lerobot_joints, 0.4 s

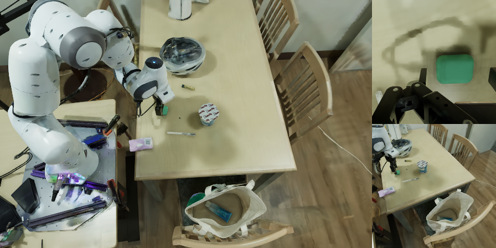R joints 38 27 -2 -143 3 170 51, 370 262 34, 0 0 -100, 28 96 0, 80. Camera 404 -384 1111, 6 45 -89, 99 -14 0
{"j1.pos": 37.9, "j2.pos": 27.1, "j3.pos": -1.7, "j4.pos": -143.1, "j5.pos": 3.2, "j6.pos": 169.9, "j7.pos": 50.7, "grip.pos": 91}

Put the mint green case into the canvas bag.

{"j1.pos": 35.8, "j2.pos": 31.4, "j3.pos": -0.4, "j4.pos": -141.0, "j5.pos": 2.9, "j6.pos": 171.9, "j7.pos": 48.6, "grip.pos": 91}
